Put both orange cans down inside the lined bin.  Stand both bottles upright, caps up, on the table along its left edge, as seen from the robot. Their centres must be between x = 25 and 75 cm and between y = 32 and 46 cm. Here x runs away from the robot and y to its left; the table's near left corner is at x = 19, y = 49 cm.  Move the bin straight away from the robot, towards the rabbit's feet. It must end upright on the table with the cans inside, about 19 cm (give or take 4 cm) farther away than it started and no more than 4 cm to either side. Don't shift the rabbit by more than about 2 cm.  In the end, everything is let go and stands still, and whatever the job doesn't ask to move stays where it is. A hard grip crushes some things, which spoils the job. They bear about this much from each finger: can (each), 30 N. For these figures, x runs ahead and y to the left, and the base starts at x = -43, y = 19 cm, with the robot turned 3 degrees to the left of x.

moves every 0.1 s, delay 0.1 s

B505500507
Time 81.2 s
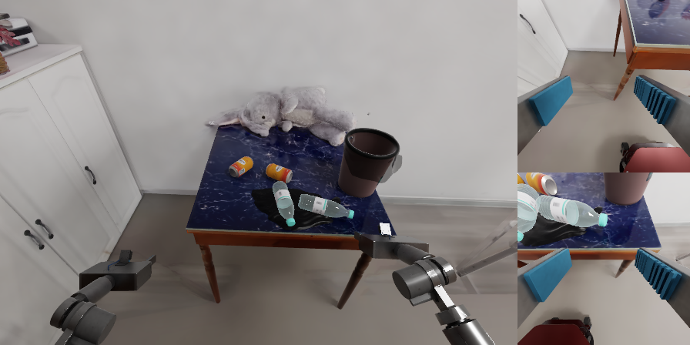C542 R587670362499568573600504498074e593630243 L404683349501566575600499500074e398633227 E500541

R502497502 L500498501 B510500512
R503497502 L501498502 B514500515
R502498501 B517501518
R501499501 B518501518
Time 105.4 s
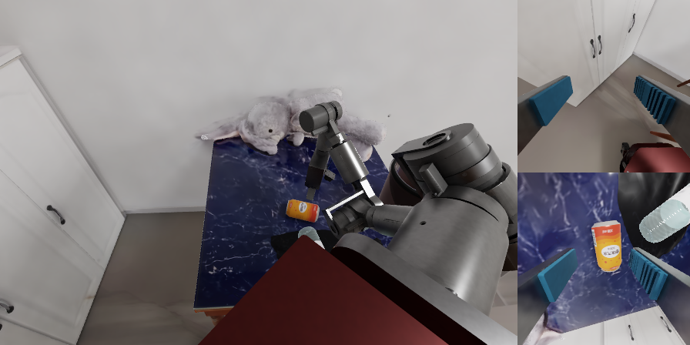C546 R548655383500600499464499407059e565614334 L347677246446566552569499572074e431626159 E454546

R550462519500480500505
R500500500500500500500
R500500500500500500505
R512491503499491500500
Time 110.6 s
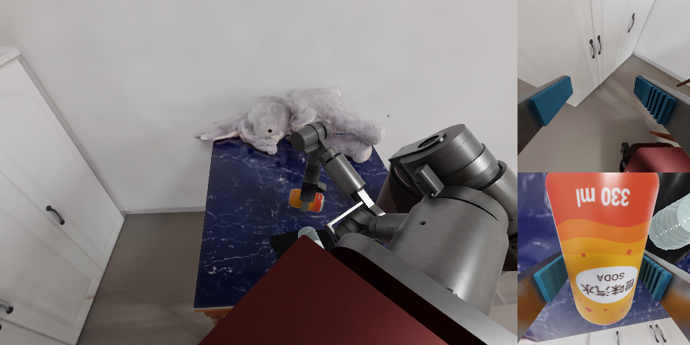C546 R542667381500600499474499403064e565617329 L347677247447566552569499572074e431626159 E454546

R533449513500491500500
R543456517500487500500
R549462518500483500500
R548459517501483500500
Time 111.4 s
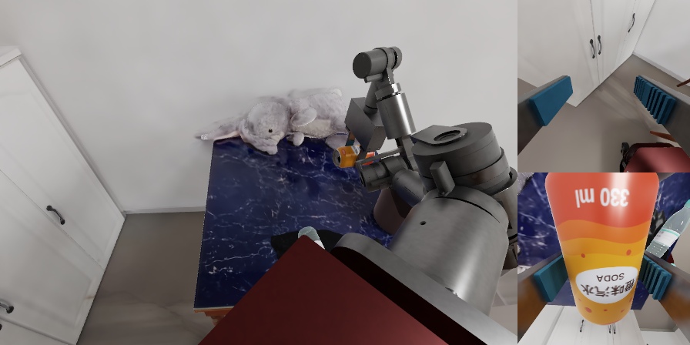C546 R574629393500600499517499402064e584596349 L347677247447566552569499572074e431626159 E454546

R551472495501484500500
R557484487500483500500e553478480
R562493481500482500500e557481469
R562500477500486499500
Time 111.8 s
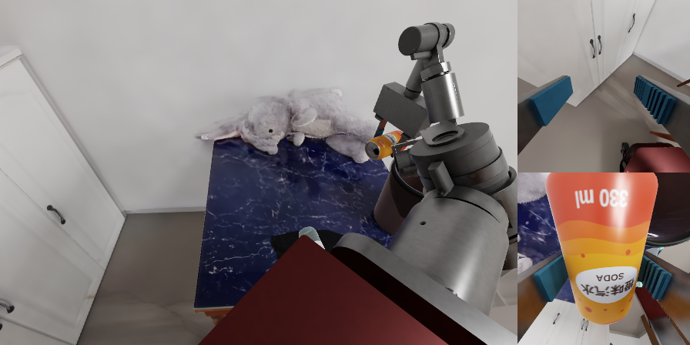C546 R598616391499600500548500412064e603584346 L347677247447566552569499572074e431626159 E454546

R560505475500491499500
R550507478499495499500
R541507482
R527505488
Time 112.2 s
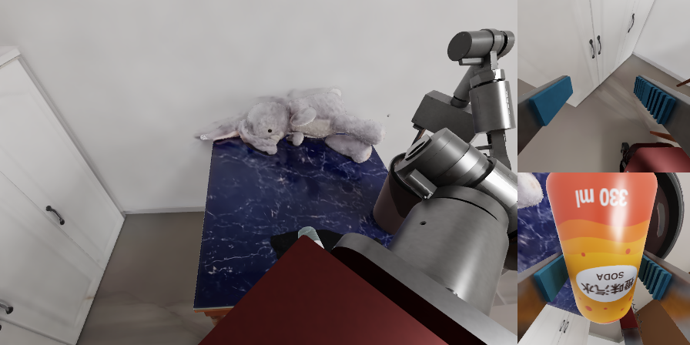C546 R622617382500600500559500419064e616582335 L347677247447566552569499572074e431626159 E454546

R516502493e510497489
R507501497e507497492
R502501499
hold
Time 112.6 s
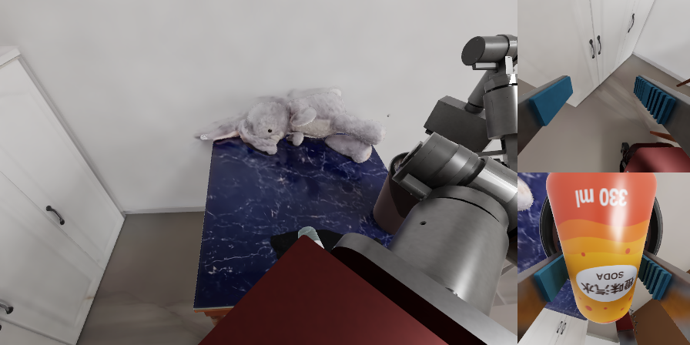C546 R628618379501600499559499419064e619582331 L347677247447566552569499572074e431626159 E454546

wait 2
R500506500
R500512500
R499525500
R498536499
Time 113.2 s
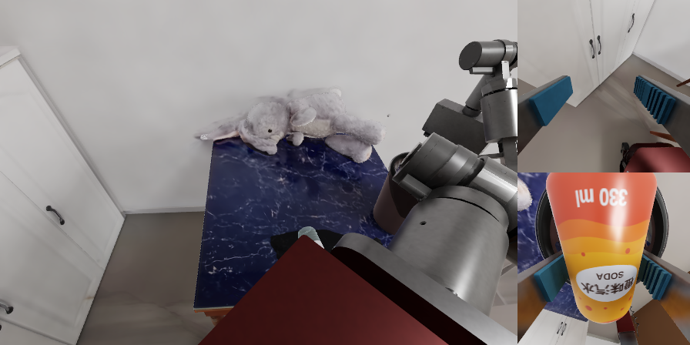C546 R628621379500600500558499419064e619584331 L347677247447566552569499572074e431626159 E454546

R499548499
R500556499
R501555497497500498500
R503552495494500496500
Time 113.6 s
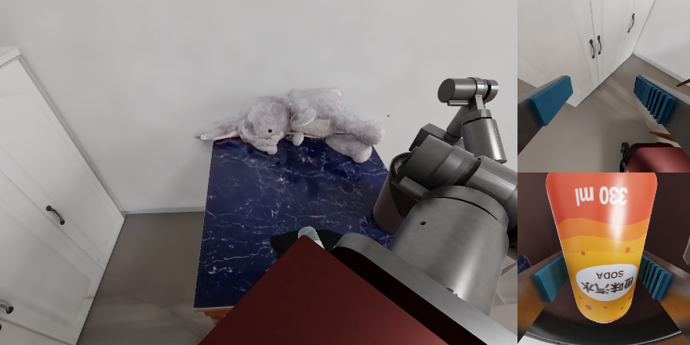C546 R628643379501600499558499419064e615595325 L347677247447566552569499572074e431626159 E454546

R505547492491500494500
R507542489489500493500
R506532492493500495500
R503523494497500498500
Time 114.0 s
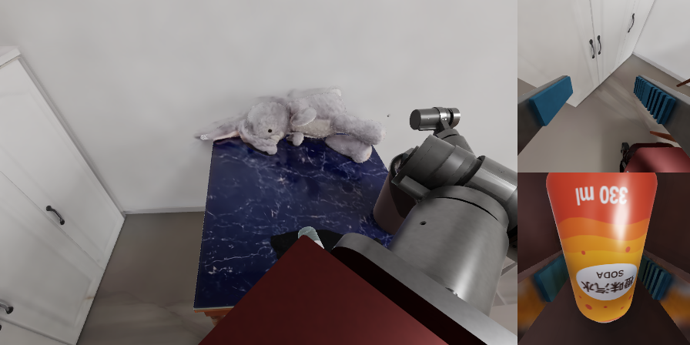C546 R631663375510599486558483420064e611599325 L347677247447566552569499572074e431626159 E454546

R501517497
R501513499
R500506500
hold
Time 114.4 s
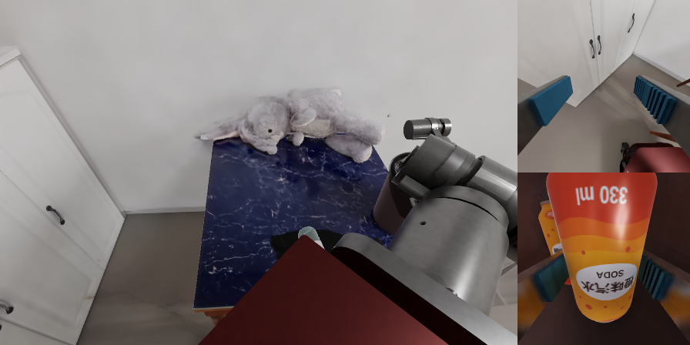C546 R632669374511598484557481420064e610600324 L347677247447566552569499572074e431626159 E454546

hold
hold
R500500500500500500514
R500500500500500500510
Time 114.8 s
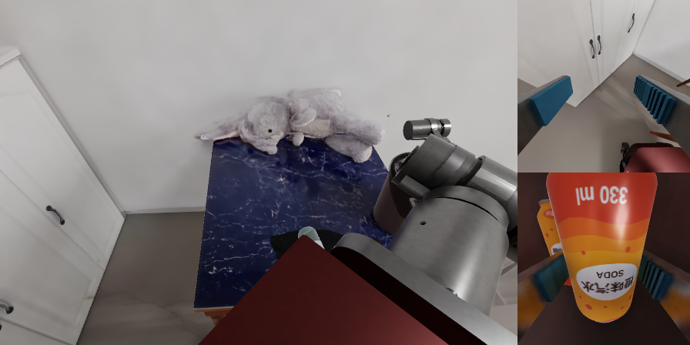C546 R632670374511598484557481420067e610600324 L347677247447566552569499572074e431626159 E454546

R500495501
R499489502
R497477505502500501500
R495466507505500503500
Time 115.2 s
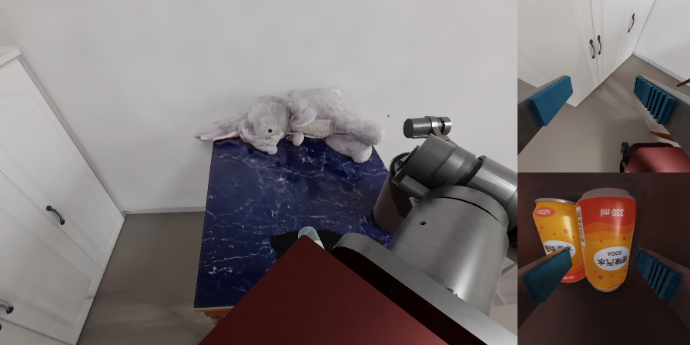C546 R630667375510598485558482420073e610600324 L347677247447566552569499572074e431626159 E454546

R494453508510500507500
R494443508514500509500
R497441505508500505500
R499442501
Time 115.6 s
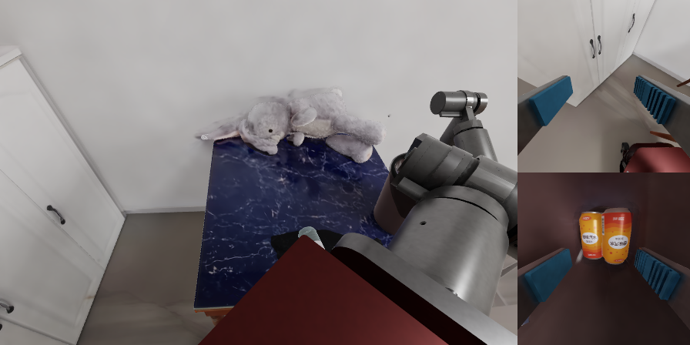C546 R628645378500600499558499419073e614596323 L347677247447566552569499572074e431626159 E454546

R502451495500505500500
R504461488500510500500
R507474475501514500500
R510485463500518500500
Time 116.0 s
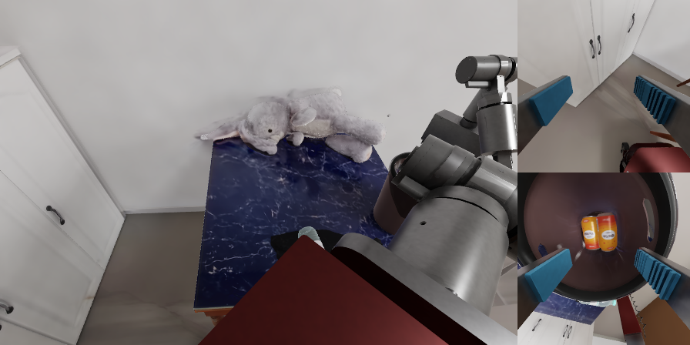C546 R629627375500600499552499415073e618589327 L347677247447566552569499572074e431626159 E454546

R511496461500516500500
R510503463500513500500
R507505474499508500500e505507480
R504504485e507502482
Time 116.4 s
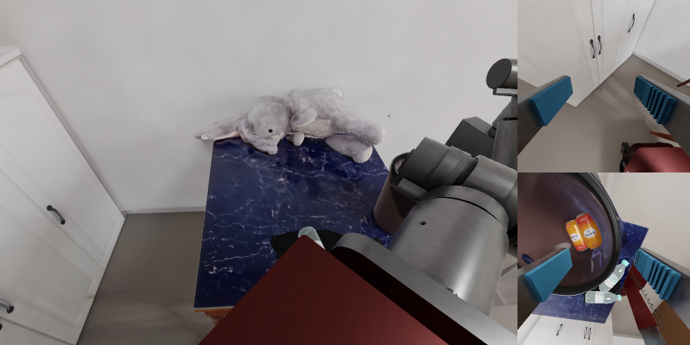C546 R634623359500600500529500404073e617594322 L347677247447566552569499572074e431626159 E454546

R502501493
R500500498
hold
hold
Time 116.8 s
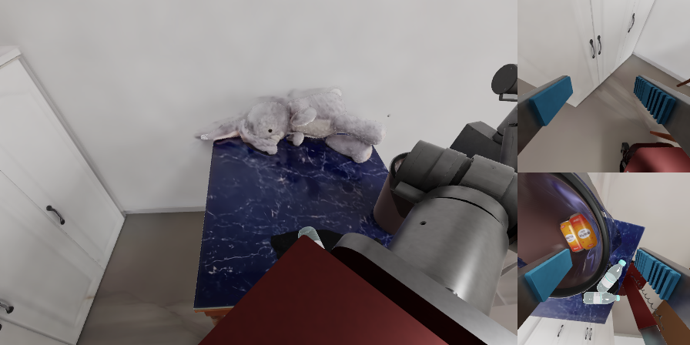C546 R634624356501600500528500404073e619595318 L347677247447566552569499572074e431626159 E454546

hold
R502505499500501500491
R503511498500501500491
R503520499500500500481
R502527499500500501481e500508479
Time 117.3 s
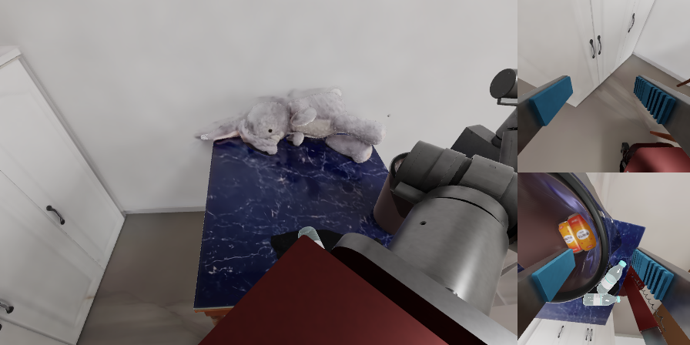C546 R635627356500600500528500404061e618596316 L347677247447566552569499572074e431626159 E454546

R501522499500500501481e503505481
R501515498500500500481
R500507499500500499481
R500502500500500500481
